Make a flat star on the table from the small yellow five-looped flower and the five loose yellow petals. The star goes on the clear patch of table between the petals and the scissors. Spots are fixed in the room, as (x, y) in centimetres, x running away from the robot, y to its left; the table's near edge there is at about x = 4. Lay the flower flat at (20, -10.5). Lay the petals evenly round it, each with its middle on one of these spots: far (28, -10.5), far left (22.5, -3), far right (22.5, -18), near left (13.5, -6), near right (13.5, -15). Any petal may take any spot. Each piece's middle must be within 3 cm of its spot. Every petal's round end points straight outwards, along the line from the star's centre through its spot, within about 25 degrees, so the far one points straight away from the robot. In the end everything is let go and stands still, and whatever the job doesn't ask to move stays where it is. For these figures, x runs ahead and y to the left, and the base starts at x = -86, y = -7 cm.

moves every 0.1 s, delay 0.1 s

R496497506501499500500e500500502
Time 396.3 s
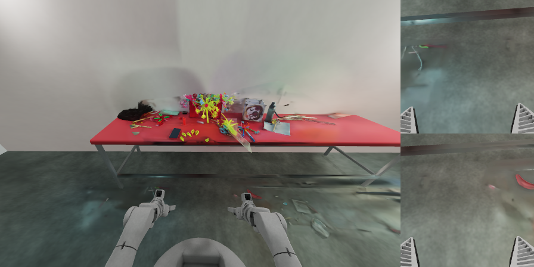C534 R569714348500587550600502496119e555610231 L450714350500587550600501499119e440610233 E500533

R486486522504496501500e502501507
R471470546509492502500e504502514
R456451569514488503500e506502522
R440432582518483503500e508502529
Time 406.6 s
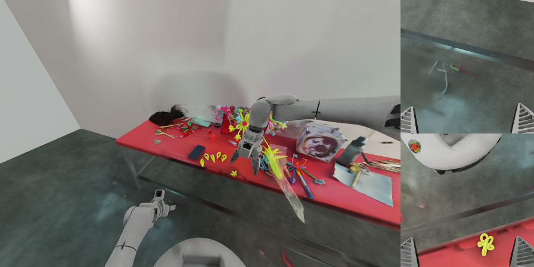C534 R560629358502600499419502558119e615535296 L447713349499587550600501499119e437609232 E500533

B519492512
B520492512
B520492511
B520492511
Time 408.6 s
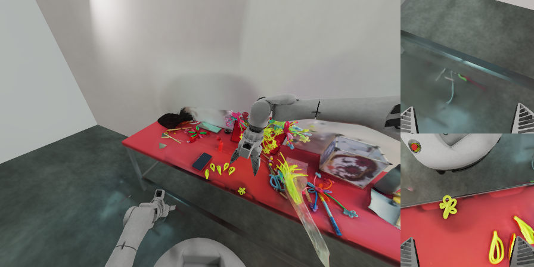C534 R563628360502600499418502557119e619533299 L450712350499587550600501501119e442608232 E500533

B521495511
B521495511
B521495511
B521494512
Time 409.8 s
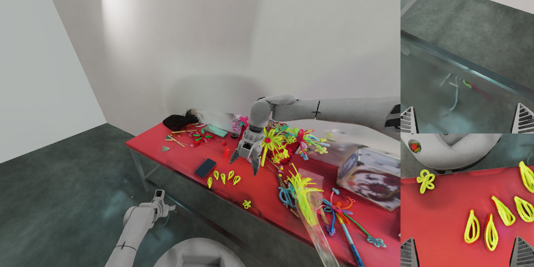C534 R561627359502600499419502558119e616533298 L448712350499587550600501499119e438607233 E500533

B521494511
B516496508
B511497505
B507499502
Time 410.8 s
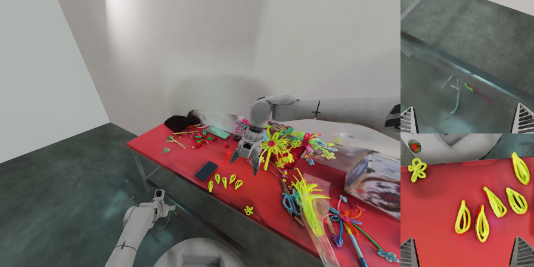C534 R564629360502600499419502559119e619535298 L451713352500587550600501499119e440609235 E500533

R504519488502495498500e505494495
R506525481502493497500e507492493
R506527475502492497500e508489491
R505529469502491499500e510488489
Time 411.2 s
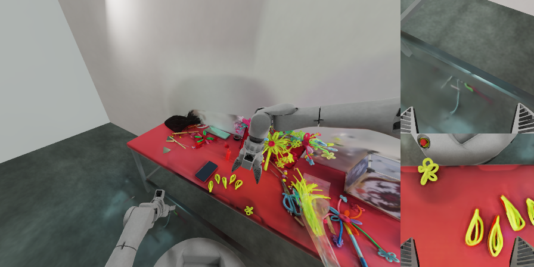C534 R567639352506600500415505552119e621532295 L451713352500587550600501499119e440609235 E500533

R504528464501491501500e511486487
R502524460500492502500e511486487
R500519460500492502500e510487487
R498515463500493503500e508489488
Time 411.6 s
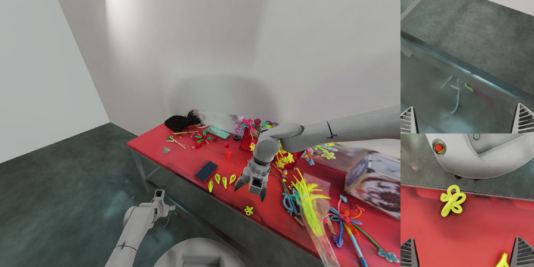C534 R569652334506600500409505540119e625528290 L451713352500587550600501499119e440609235 E500533

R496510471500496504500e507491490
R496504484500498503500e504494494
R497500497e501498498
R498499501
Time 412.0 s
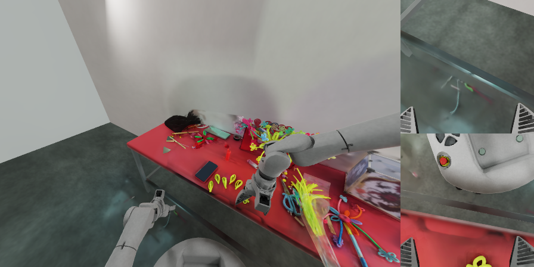C534 R568656324502600499406502535119e627525287 L451713352500587550600501499119e440609235 E500533

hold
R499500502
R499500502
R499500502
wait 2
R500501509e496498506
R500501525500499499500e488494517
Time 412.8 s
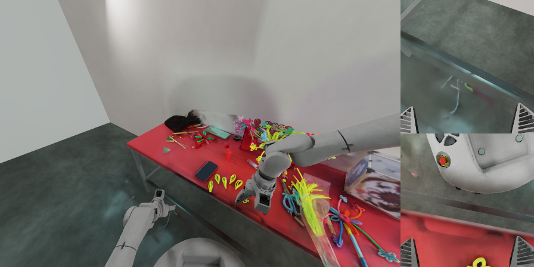C534 R568656324502600500406502535119e627524287 L451713352500587550600501499119e440609235 E500533

R497500536500497499500e480492526
R495500529e482494522
R497501511e491497510
R498502500
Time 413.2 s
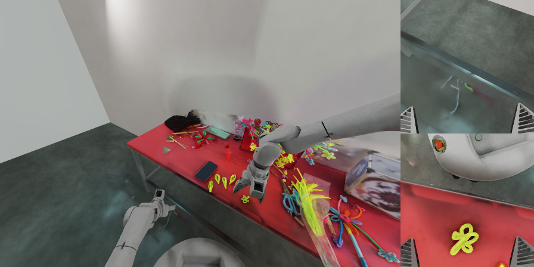C534 R568656337503600501406502533119e622522294 L451713352500587550600501499119e440609235 E500533

R499501496
R499501496
R499501496
R499501496
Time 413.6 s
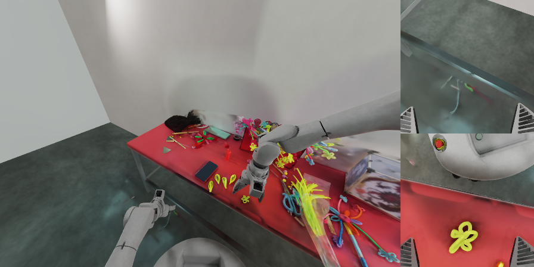C534 R568656337503600501406503533119e621522295 L451713352500587550600501499119e440609235 E500533

R499501497
R499501498
hold
hold
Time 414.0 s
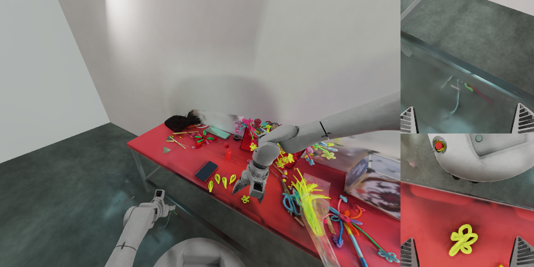C534 R568656337503600500406503533119e621522295 L451713352500587550600501499119e440609235 E500533

hold
R500501500500501501460
R500502499500501501460
R502502499500502500460
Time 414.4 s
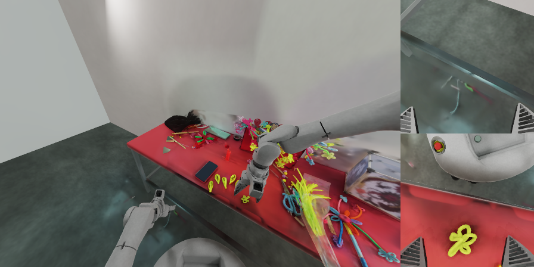C534 R567656337502600500406502533087e621522295 L451713352500587550600501499119e440609235 E500533

R502503498500502500472
R502504499500502500482
R502504499
R502504500
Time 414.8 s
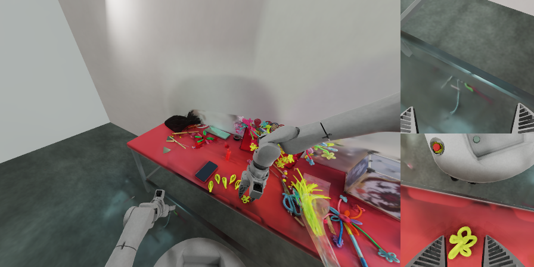C534 R567657336502600500406502534046e622523295 L451713352500587550600501499119e440609235 E500533

R502504501
R502504501
R502504501
R502504502
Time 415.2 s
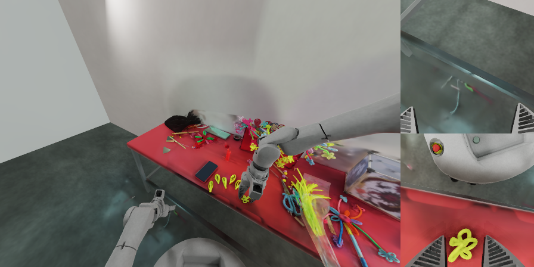C534 R567658336501600500406502535046e622523295 L451713352500587550600501499119e440609235 E500533

R503504502
R503504502
R502504502
R503503502
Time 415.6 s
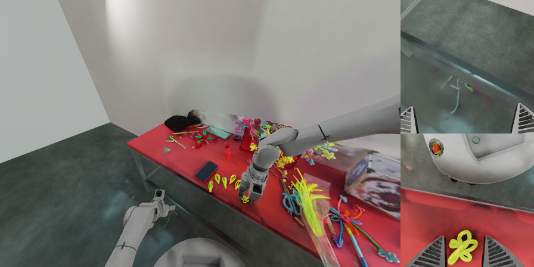C534 R567659335501600499406501535046e621524295 L451713352500587550600501499119e440609235 E500533

R503502503
R503502503
R502503502
R502503502
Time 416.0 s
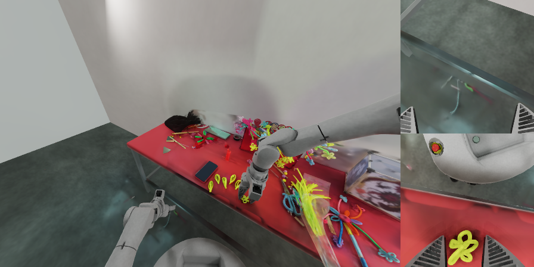C534 R567659336501600499406502535046e621524295 L451713352500587550600501499119e440609235 E500533

R502503501
R502502502
R502503502
R502503501
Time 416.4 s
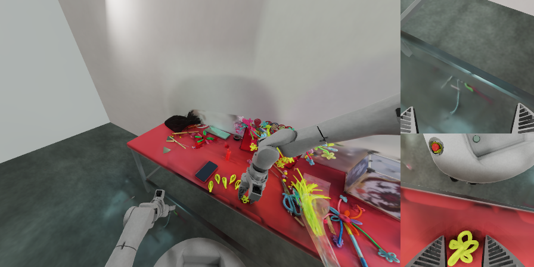C534 R567660336502600500406502535046e621524295 L451713352500587550600501499119e440609235 E500533

R502502501
R501502501
R501503501
R502503502
R500500500
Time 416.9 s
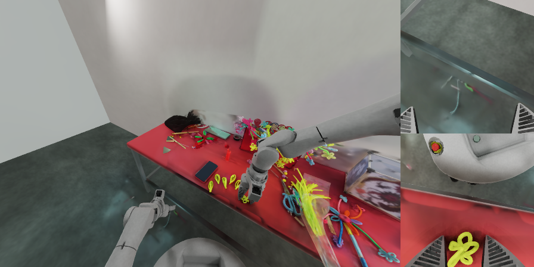C534 R567661336502600500406502535046e621525296 L451713352500587550600501499119e440609235 E500533

hold
R501499500
R501498501
R502499501
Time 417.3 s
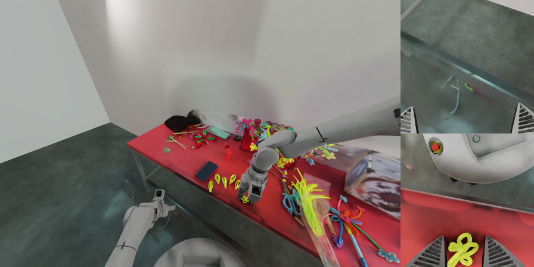C534 R567661335502600500406502535046e621525296 L451713352500587550600501499119e440609235 E500533

R502499501
hold
R502500500500500500495
R502501500499500499495
R501502500499499499492
R500501500500499500492
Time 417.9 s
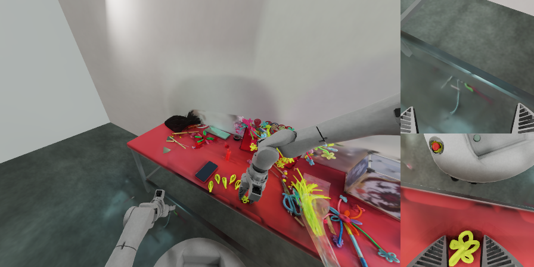C534 R568661336502600500406502535040e621525296 L451713352500587550600501499119e440609235 E500533

R499501499500500500492
R499501500500500500492
R499501501500500500492
R499501501500500500492
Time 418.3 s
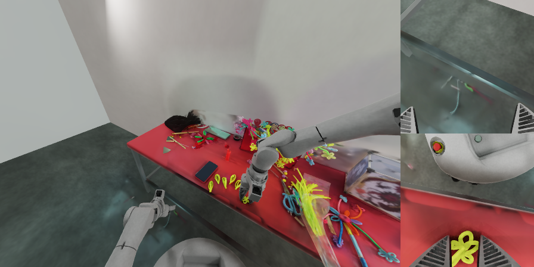C534 R568661335502600499406502534034e621525296 L451713352500587550600501499119e440609235 E500533

R499500501500500500492
R499500501500500500495
R499500500500501500506
R500479500
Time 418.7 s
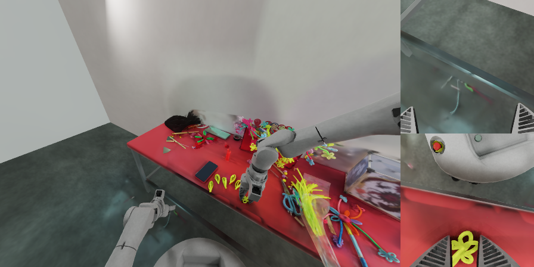C534 R567661336502600500406502534033e621524296 L451713352500587550600501499119e440609235 E500533

R500458500
R500468503
R500488503
R501498499
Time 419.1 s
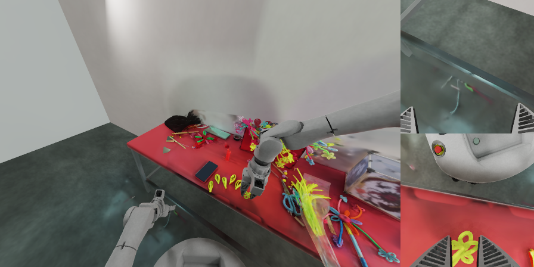C534 R567651336502600500406502535033e622520293 L451713352500587550600501499119e440609235 E500533

R501499498
R501499498
hold
hold
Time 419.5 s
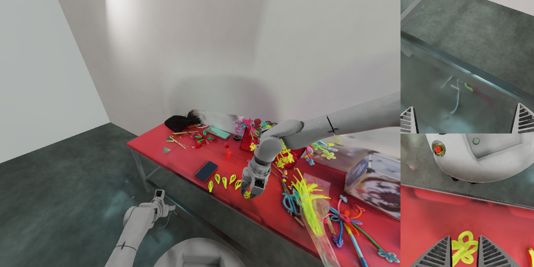C534 R567650336502600500406502535033e623520293 L451713352500587550600501499119e440609235 E500533

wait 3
R504502505e501501500
R515505519501499501500e501505500
R530510533e502509499
R545512537e502511499
R551511533e502512499
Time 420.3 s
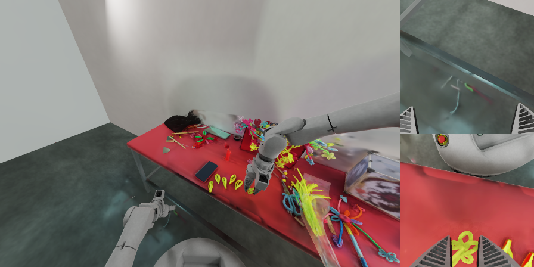C534 R577652344502600500406501534033e623521293 L451713352500587550600501499119e440609235 E500533

R548508524e502511499
R533506512499501499500e501508500
R514504504e500504501
R502502502
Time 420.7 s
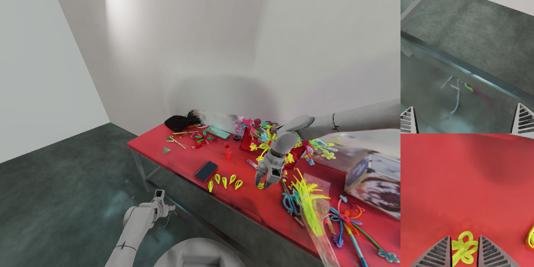C534 R593655352502600500406502535033e624525292 L451713352500587550600501499119e440609235 E500533

R499500502
hold
R499500502
R499500502
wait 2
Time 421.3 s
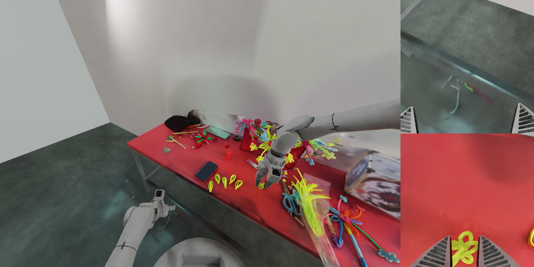C534 R593655352502600500406503535033e624525292 L451713352500587550600501499119e440609235 E500533

R500507500
R500512500
R500512501
R500509503
R500507503
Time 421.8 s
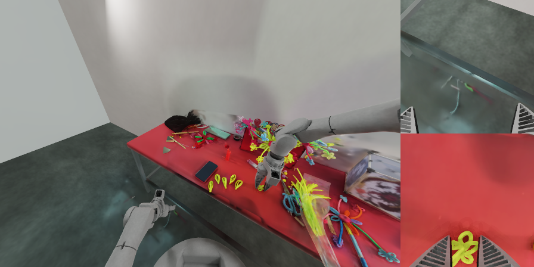C534 R593659351503600499406503535033e623527293 L451713352500587550600501499119e440609235 E500533

R500505503
R500503503
R500501504501500501514
R500500504501500501513
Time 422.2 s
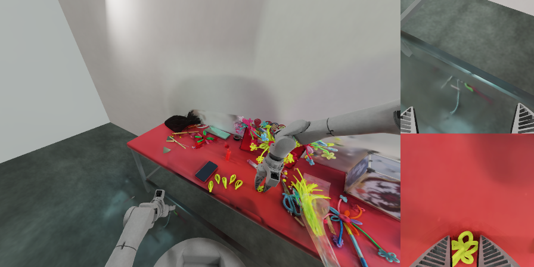C534 R593660351503600499406503535033e623528294 L451713352500587550600501499119e440609235 E500533

R499490502501500500505
R499480501
R500474502500500500495
R501475500500500500495
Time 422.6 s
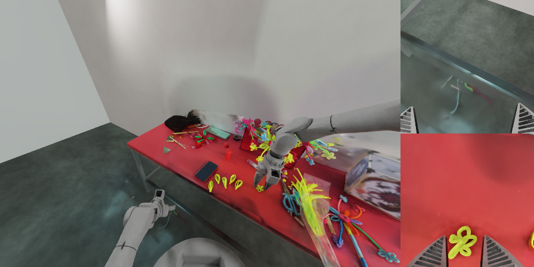C534 R593656352502600500406502534042e624526292 L451713352500587550600501499119e440609235 E500533

R501485500500500500492
R501494500500501501492
R502499498500501500495
R502500499
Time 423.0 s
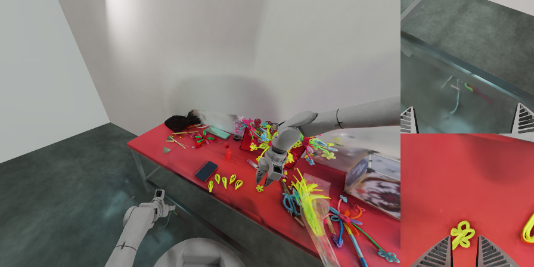C534 R593651352502600500406502534031e624523291 L451713352500587550600501499119e440609235 E500533

hold
hold
hold
hold
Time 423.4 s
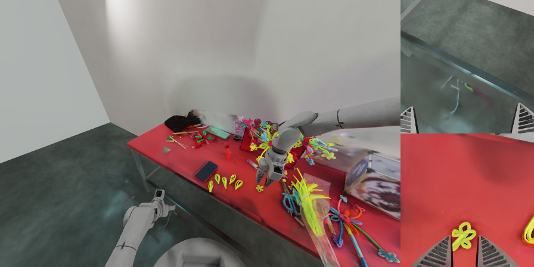C534 R593651352503600500406502535030e624523291 L451713352500587550600501499119e440609235 E500533

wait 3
R494499501500499501500e497499504
R480498506e490495512
R461496512500497501500e480491523
R445496514501494501500e469487531
R430498511501493501500e459485535
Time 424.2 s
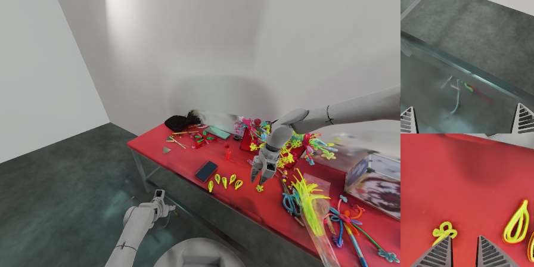C534 R583649356501600500406501533030e619520297 L451713352500587550600501499119e440609235 E500533

R422501505500493500500e450485536
R419504498500492500500e443486534
R420508490500492499500e439488529
R427512483500493498500e438491523
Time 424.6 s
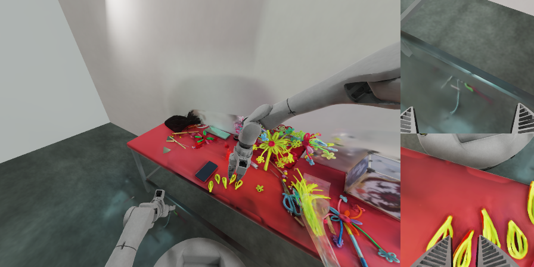C534 R551649358499600501403499526030e600514310 L451713352500587550600501499119e440609235 E500533

R436514478499493498500e441495517
R448515477499494498500e449498511
R462513481500496498500e460499506
R478509487500497499500e475500503
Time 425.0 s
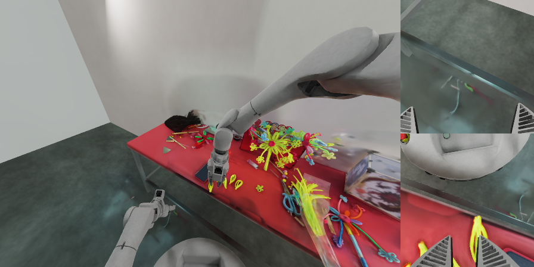C534 R527653352501600500402501519030e579511318 L451713352500587550600501499119e440609235 E500533

R491505493e490501501
R498503497
R499502498
R499502498
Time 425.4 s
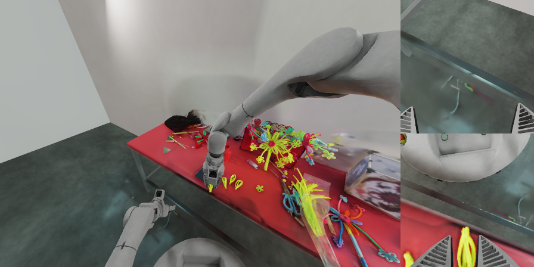C534 R523655350502600500402502517030e574511318 L451713352500587550600501499119e440609235 E500533

R499502498
R499502498
R499501498
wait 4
R499506500
R498512500
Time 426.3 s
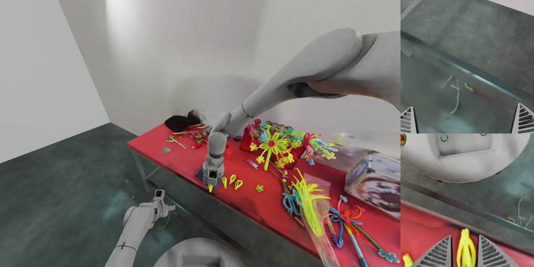C534 R523656349502600500402502517030e574512318 L451713352500587550600501499119e440609235 E500533

R499512500
R501509500
R501508501
R501506502500500500495
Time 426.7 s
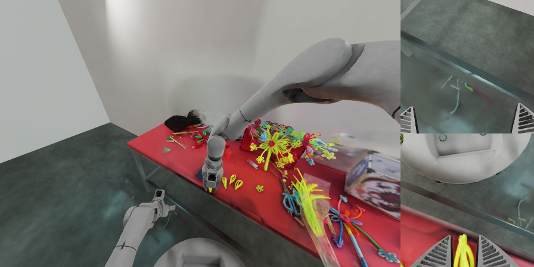C534 R522659349502600500401502517030e573515319 L451713352500587550600501499119e440609235 E500533

R501504502500500500495
R502502501500500499495
R502502500500500499495
R502501500500500500495
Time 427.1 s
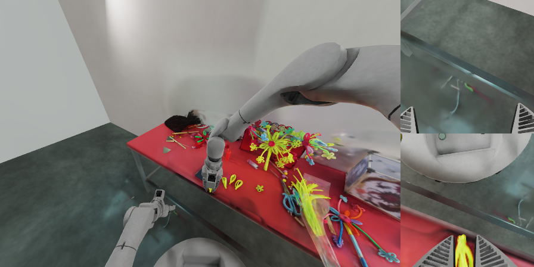C534 R522661349502600500401502517023e573516319 L451713352500587550600501499119e440609235 E500533

R502501501500500500495
R502500501500500500495
R501500501500500500495
R501500501500500500495
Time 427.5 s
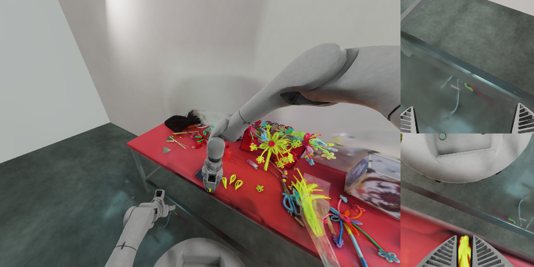C534 R522661349502600500401502517015e573516319 L451713352500587550600501499119e440609235 E500533

R501500501500500499495
R501479500500500500495
R501458499500500500495
R498466502500500500508
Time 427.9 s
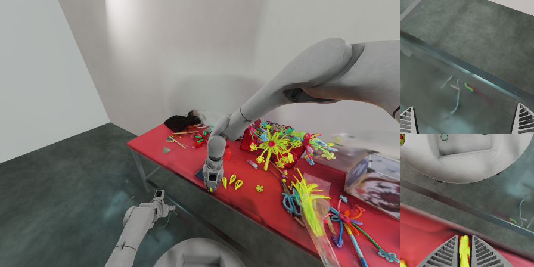C534 R523657349502600500402502517014e574513319 L451713352500587550600501499119e440609235 E500533

R497486502
R498496499
R497497499
R497497499
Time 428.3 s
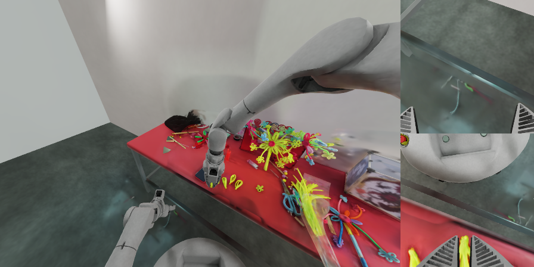C534 R523651350503600500402503517014e575508318 L451713352500587550600501499119e440609235 E500533

R497497499
R498498500
hold
hold
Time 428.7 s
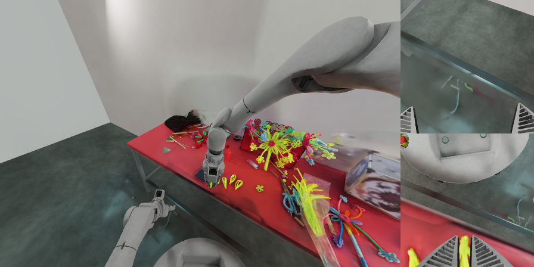C534 R523651349502600500401502517014e575508317 L451713352500587550600501499119e440609235 E500533

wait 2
R503499504500501501500e504500500
R512497514501503502500e515504499
R527496529501507503500e531509498
R545496538501510503500e543515496
R564499540501512503500e552520491
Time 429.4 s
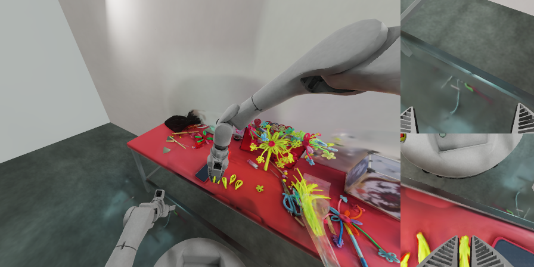C534 R530648357499600501403499523014e583510316 L451713352500587550600501499119e440609235 E500533

R582503537501514502500e558524485
R598509527500516501500e558527479
R607514513498516500500e554527474
R609517499497515498500e548526471
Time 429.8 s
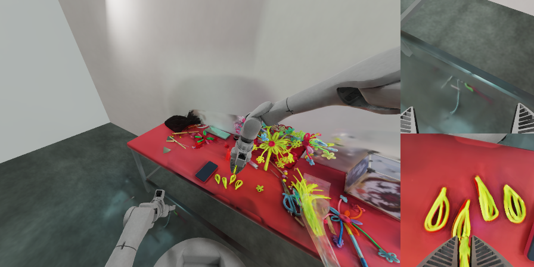C534 R564649370498600503409497541014e604519309 L451713352500587550600501499119e440609235 E500533

R600519486497514497500e540523471
R578517481497511497500e530518475
R549512484498507498500e517512484
R520507492499503499500e507506493
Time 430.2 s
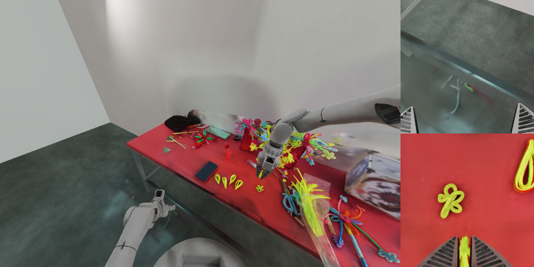C534 R599654366502600500417501555014e618526299 L451713352500587550600501499119e440609235 E500533

R506504496
R503503497
R503503498
R502503498
R502503498
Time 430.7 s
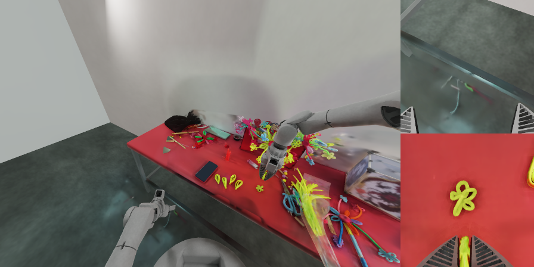C534 R602655365502600500418502557014e620527297 L451713352500587550600501499119e440609235 E500533

R501502499
hold
hold
R500506500
R500512500
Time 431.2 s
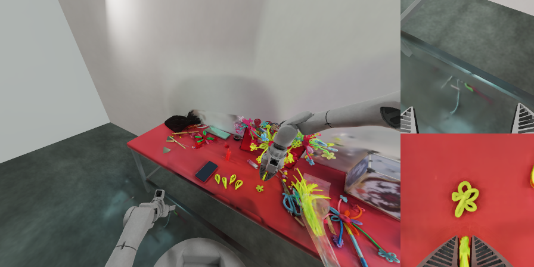C534 R602656364502600499418502557014e620528297 L451713352500587550600501499119e440609235 E500533

R500511501
R500508502
R499507503
R499505503
